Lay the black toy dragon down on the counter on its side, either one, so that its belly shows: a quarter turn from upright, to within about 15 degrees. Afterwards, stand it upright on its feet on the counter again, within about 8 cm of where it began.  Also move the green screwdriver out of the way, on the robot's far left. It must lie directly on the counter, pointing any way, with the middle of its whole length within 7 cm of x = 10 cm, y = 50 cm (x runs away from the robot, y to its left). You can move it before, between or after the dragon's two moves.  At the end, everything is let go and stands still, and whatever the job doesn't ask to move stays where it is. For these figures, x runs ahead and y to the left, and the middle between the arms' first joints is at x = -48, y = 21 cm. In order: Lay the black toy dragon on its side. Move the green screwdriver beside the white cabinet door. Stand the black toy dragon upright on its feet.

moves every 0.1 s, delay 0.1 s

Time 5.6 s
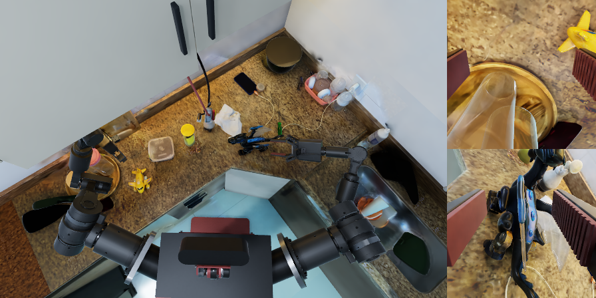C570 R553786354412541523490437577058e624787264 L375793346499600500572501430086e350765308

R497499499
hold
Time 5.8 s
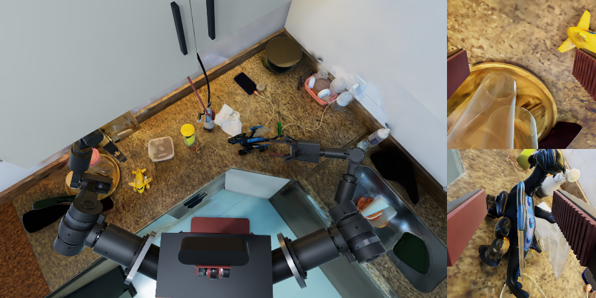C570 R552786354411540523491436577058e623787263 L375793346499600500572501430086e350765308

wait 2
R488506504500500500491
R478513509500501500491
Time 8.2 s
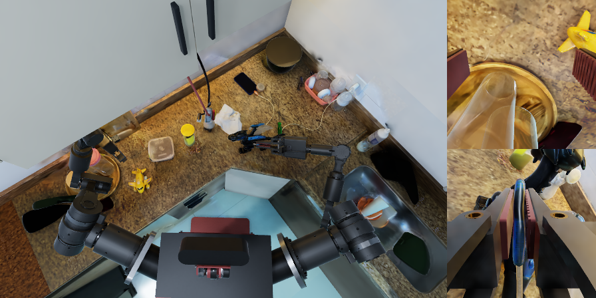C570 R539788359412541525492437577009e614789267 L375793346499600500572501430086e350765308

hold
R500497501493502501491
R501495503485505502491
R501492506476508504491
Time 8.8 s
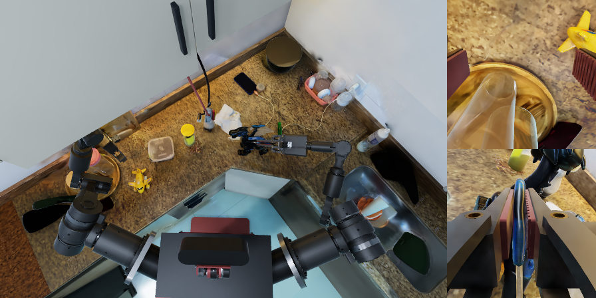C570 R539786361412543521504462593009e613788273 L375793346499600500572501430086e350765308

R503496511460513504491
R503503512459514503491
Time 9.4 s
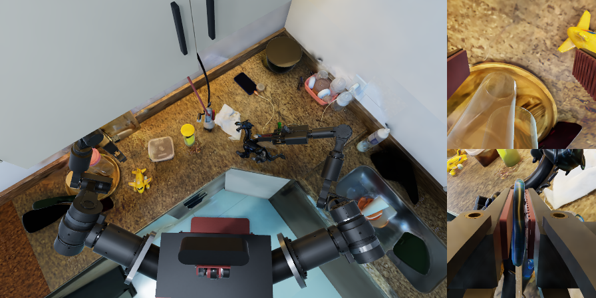C570 R542791367413548508537555575009e610783290 L375793346499600500572501430086e350765308

R501519506475509500491
R501519503486505500491
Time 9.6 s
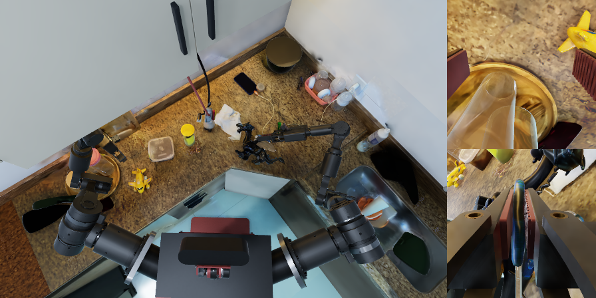C570 R542795369413549505541568561009e609783292 L375793346499600500572501430086e350765308

R500519501495502500491
R500514499
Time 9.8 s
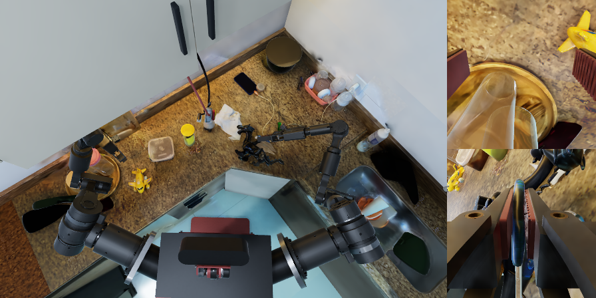C570 R542798369413549504542569559009e608782293 L375793346499600500572501430086e350765308

R500509499
R500505500
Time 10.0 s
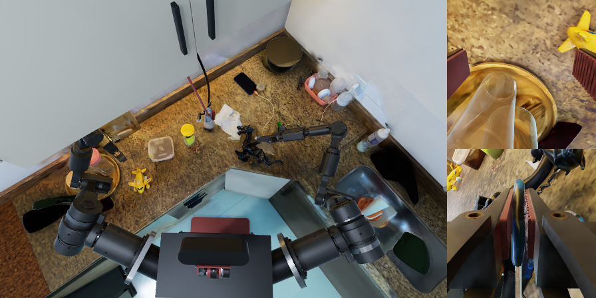C570 R542800369413549504542570558009e608783292 L375793346499600500572501430086e350765308

hold
hold
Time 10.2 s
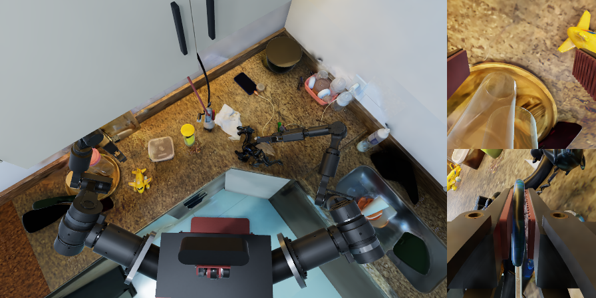C570 R542801369413549504542570558009e608783292 L375793346499600500572501430086e350765308

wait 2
R500500500499500500529
R500500500500500500529
R500500499500500500526
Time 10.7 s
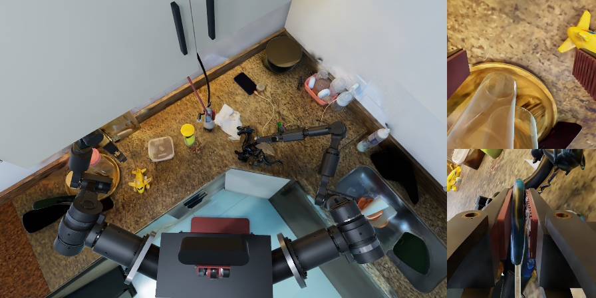C570 R542801369413549504542570557029e608783292 L375793346499600500572501430086e350765308

R500500499500500500508
hold
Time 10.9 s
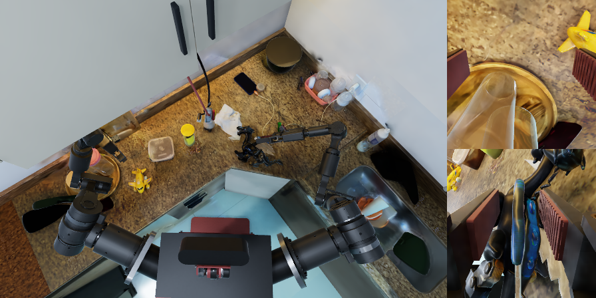C570 R542801369413549504542570557036e608783292 L375793346499600500572501430086e350765308

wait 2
R511494500500500500509
R523487500500500500509
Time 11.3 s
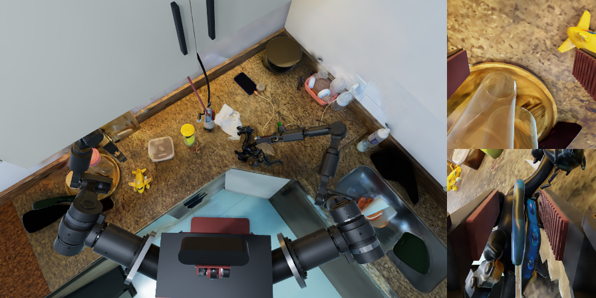C570 R543800369413549504542570557038e609783292 L375793346499600500572501430086e350765308

R524483509499500498511
R520482517498501496507
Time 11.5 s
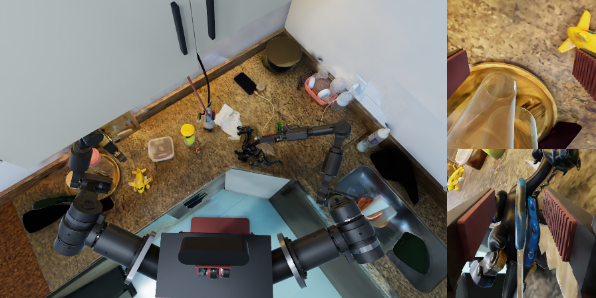C570 R548797369413550503542571556045e612781295 L375793346499600500572501430086e350765308

R511480532497502492505
R505479544496503489500
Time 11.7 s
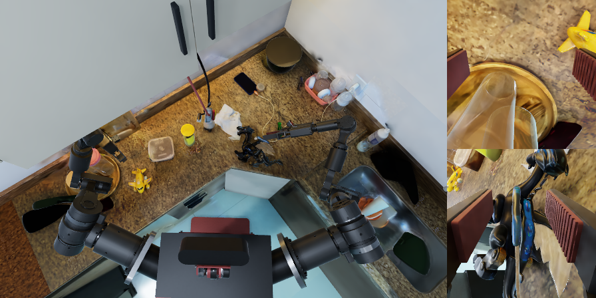C570 R551794373415552503545570554048e613778299 L375793346499600500572501430086e350765308

R507481544495505485500
R512486539494507481500
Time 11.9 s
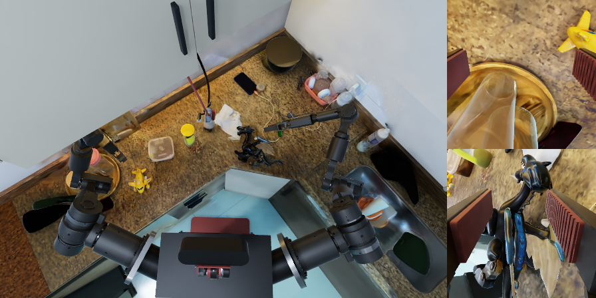C570 R553790384422562504556568548048e615770311 L375793346499600500572501430086e350765308

R519496524493509478500
R524504511492511476500
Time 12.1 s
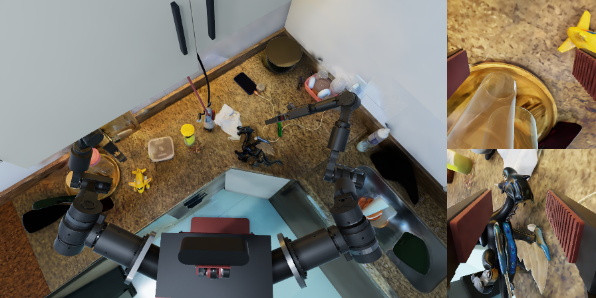C570 R556788390432573504569561539048e615763317 L375793346499600500572501430086e350765308

R528512504491512474500
R527514504492512474500
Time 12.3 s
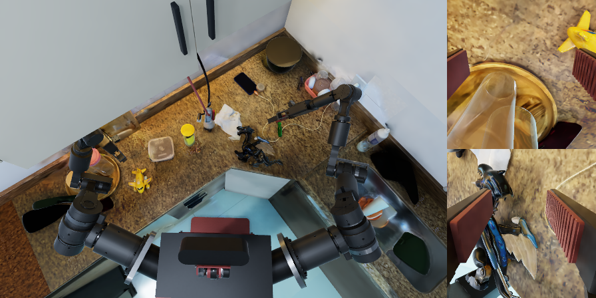C570 R561791390443582504579553531048e616760320 L375793346499600500572501430086e350765308

R526519508493512475500
R525522512494513475500
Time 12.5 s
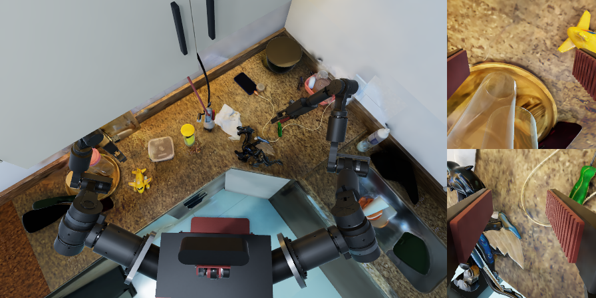C570 R566794391460591503590539519048e615755324 L375793346499600500572501430086e350765308

R523524516496513476500
R520525519497511477500
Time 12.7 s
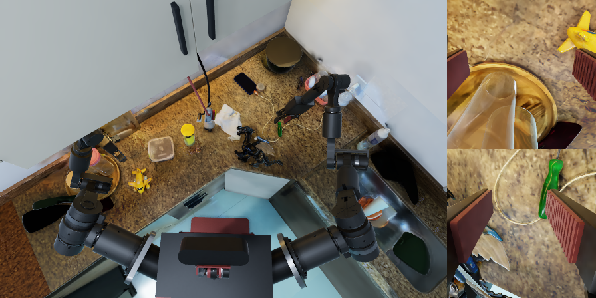C570 R573800394481598501598518506048e612750328 L375793346499600500572501430086e350765308

R513519516498508483500
R508513512498506488500
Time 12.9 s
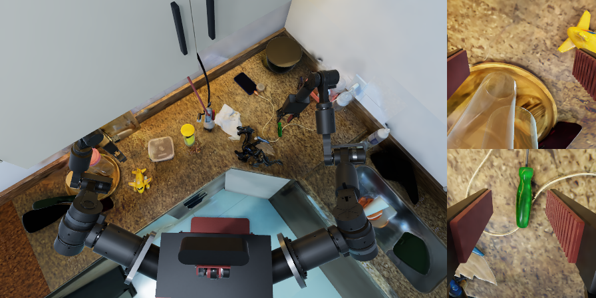C570 R576804397492600500600508500048e609748330 L375793346499600500572501430086e350765308

R504507506499503494500
R500502502
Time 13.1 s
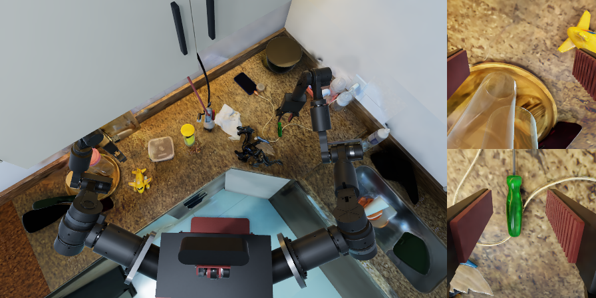C570 R578806399499600499600501497048e606746331 L375793346499600500572501430086e350765308

hold
hold
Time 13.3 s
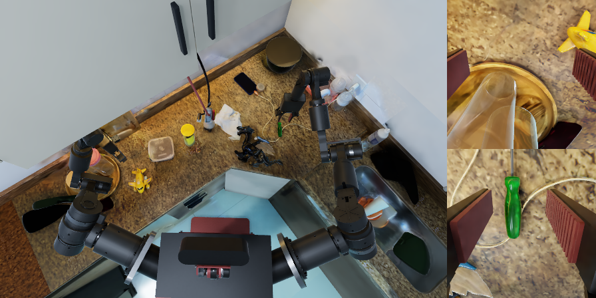C570 R578807399500600499600500496048e605745332 L375793346499600500572501430086e350765308

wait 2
R498513501500500500495
R496527501500500500495
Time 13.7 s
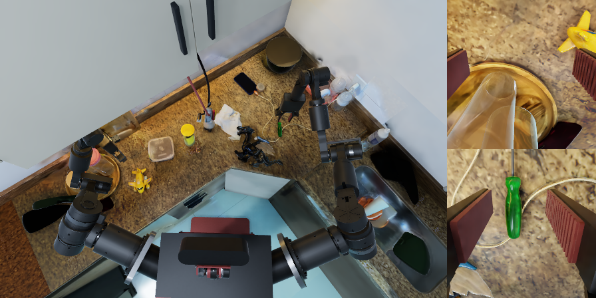C570 R578807400500600500600500496048e605745331 L375793346499600500572501430086e350765308

R496532501500500500490
R497531500500500501493
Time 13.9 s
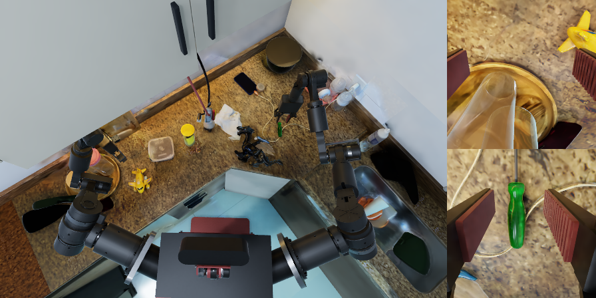C570 R576814400500600500600500496041e604748330 L375793346499600500572501430086e350765308

R498524500500500501494
R499518499
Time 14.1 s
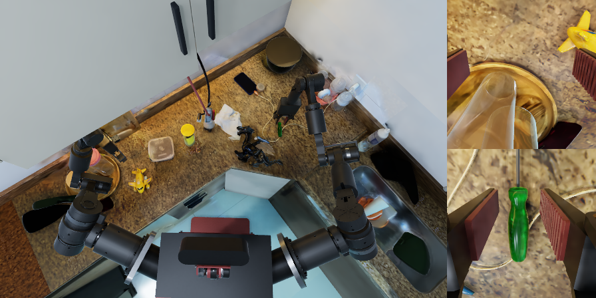C570 R576819400499600500600501496037e604749329 L375793346499600500572501430086e350765308

R500509499500500500463
R500503499500500500464
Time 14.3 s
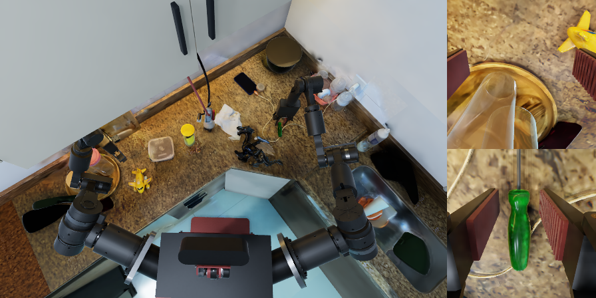C570 R576822400499600500600501496024e604751328 L375793346499600500572501430086e350765308

R500501500500500500476
R500500500500500500481
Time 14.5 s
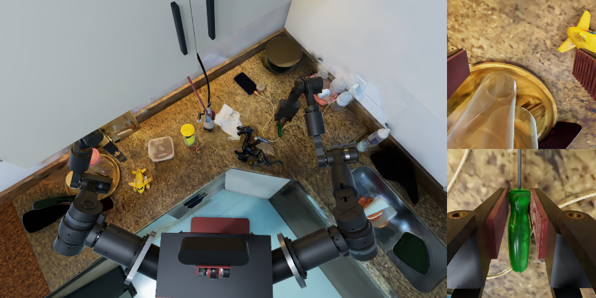C570 R576822400499600500600501496020e604751328 L375793346499600500572501430086e350765308

R500500500500500500481
R500500500500500500481
R500493500
R500485500
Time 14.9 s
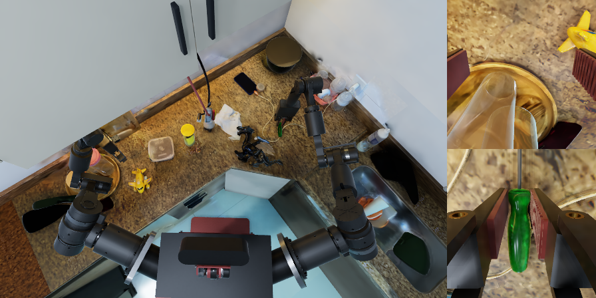C570 R576822400499600500600501496020e604751328 L375793346499600500572501430086e350765308

R500489500
R500496501
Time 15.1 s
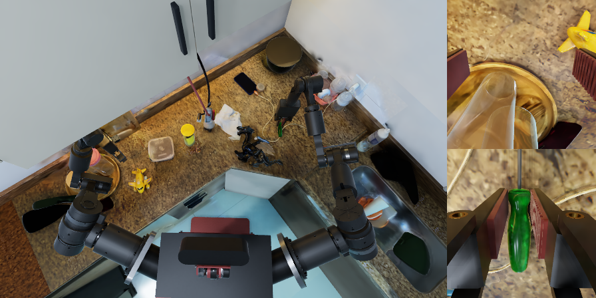C570 R576820400499600500600501496020e604750329 L375793346499600500572501430086e350765308

hold
hold
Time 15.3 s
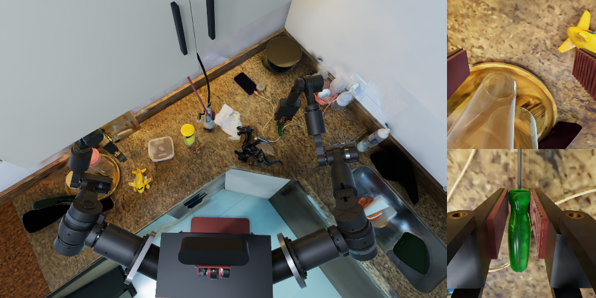C570 R576819400499600500600501496020e604750329 L375793346499600500572501430086e351765308

R498486499 L512498500500497498500
R496473498500500501490 L523495500500495496500
R483459495499499507490 L541492500499493492490e513497513
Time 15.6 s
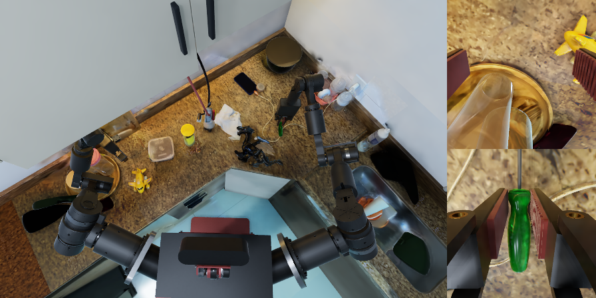C570 R575814399499600499600501496020e603749330 L379792346501600500575499434086e353765309

R471451491499499511490 L553489500499490490490e515496515
R459453486499498514490 L560488500499490489486
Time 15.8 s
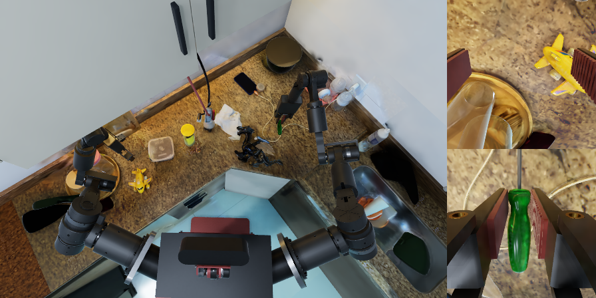C570 R571807398493600498600507497020e603747331 L386790346506600499579494439080e356765311

R451459482498498516490 L563487501499490488494
R445467476498498518490 L566487501499489487492e525499513
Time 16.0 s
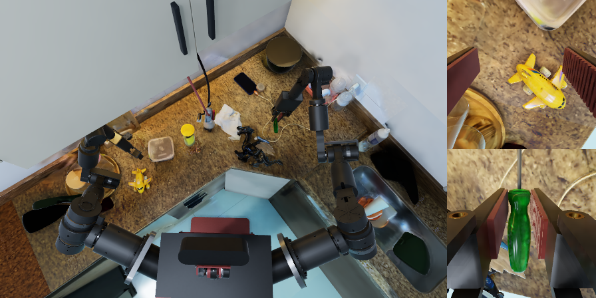C570 R560796394480598497598520498020e600746331 L402787346516599499585486449070e363765315

R443472472499497519490 L566486500498489488494e516496510
R443480466499497519490 L563487499498490489492
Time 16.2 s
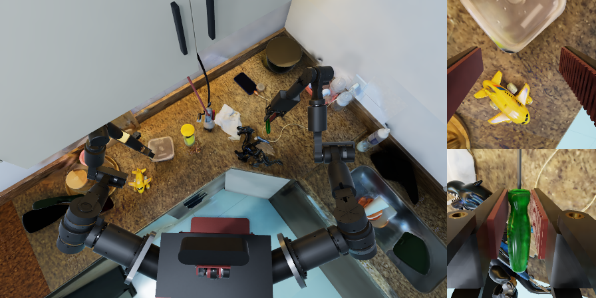C570 R551791391470595497596530499020e598748331 L412785346523597500587479455066e367766317

R444487462499498519490 L564487500498489488500
R444491460500498519490 L565487499497489487495e524502504
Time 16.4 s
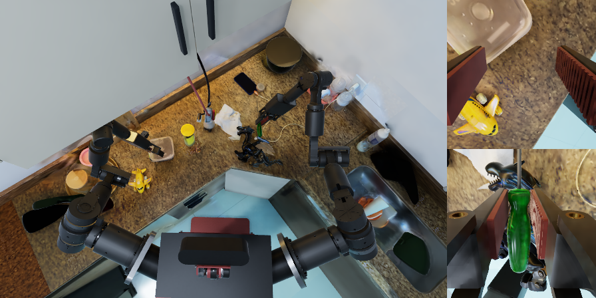C570 R539787384458591496591542500020e594753327 L425783346531595500589471464061e371765318

R444492459500497519490 L566487499496489488500e523502503
R443493459499497519490 L564488499496489488500
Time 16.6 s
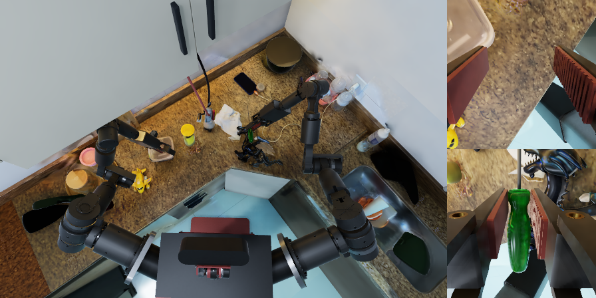C570 R525785374444582495582557503020e588762320 L442779345541591501588460475057e378766319

R443492461499498519490 L565487499496489488500
R446493463500498518490 L564488499495490488500
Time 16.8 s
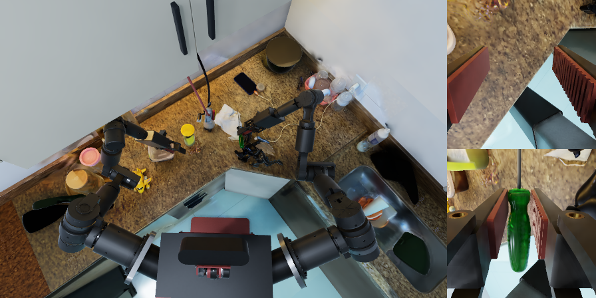C570 R516783368435576494576565504020e583766315 L452777345547588502587454482057e383767319

R450493466500498517490e484524462 L565488499495490488500
R462495474499499513490e493518471 L560489499495490488500
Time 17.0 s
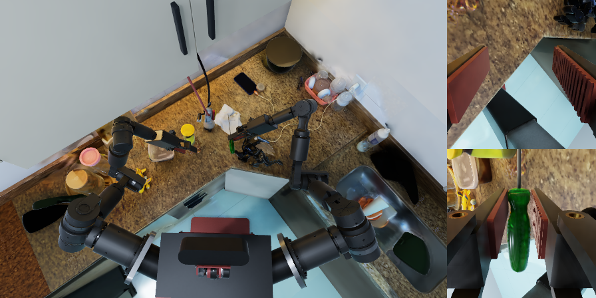C570 R502781360424565494565576505020e578772306 L468774345556583503583444494057e391769317

R474498481499499509490 L555489498495491489500
R487499491500500504490 L541492498496493492500
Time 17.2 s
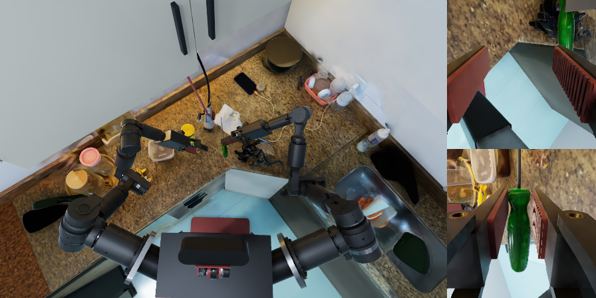C570 R497781356420560493560580505020e577775302 L479772345562578505578438502057e396770315

R496500497 L529495498498496495500
Re509501502 L515498499499498498500e495499501
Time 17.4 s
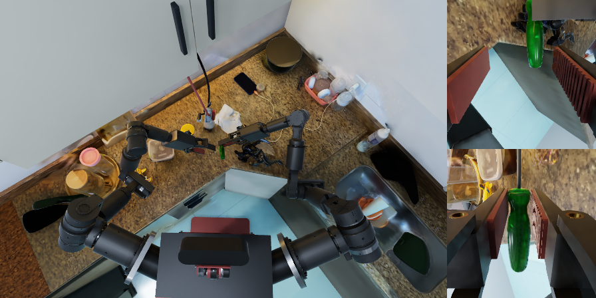C570 R495781355420559493559581505020e576776300 L484771345565576505576435505057e398771314

Re509501502 L505500499e491498504
hold
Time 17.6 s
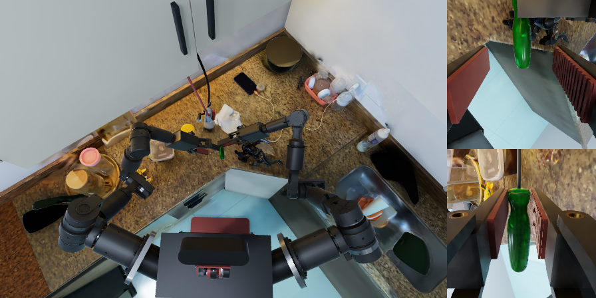C570 R495781355420559493559581505020e578776300 L487770344566575505575434506057e398770314

hold
hold
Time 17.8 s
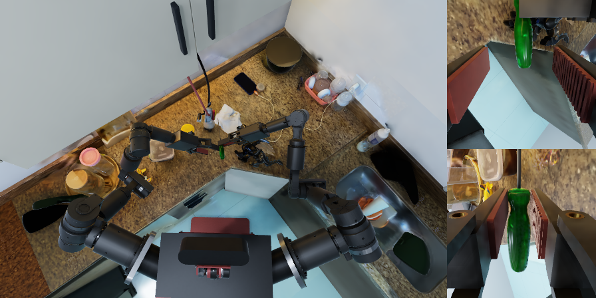C570 R495781355420559493559581505020e578776300 L487771344565575505575434506057e397770314

hold
L509508500500499500494
L517517499499498499494
L521521498498498500490
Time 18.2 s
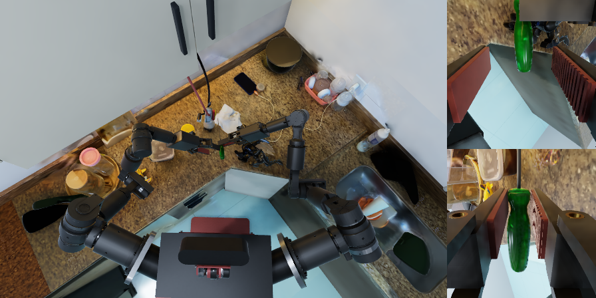C570 R495781355420559493559581505020e578776300 L489773345566575506575434507053e397771313

L521522498498498500495e492504495
L517518499499499500494e487501500
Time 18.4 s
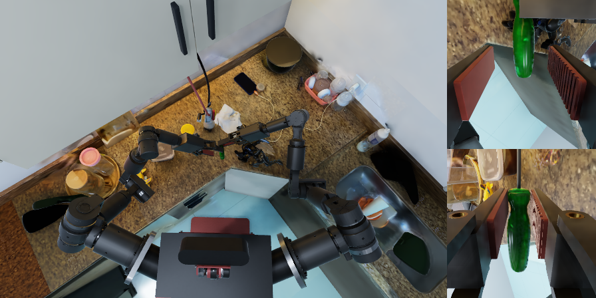C570 R495781355420559493559581505020e578776300 L496777344566575506574434509045e397773311

L509516501
L505508500500500500460
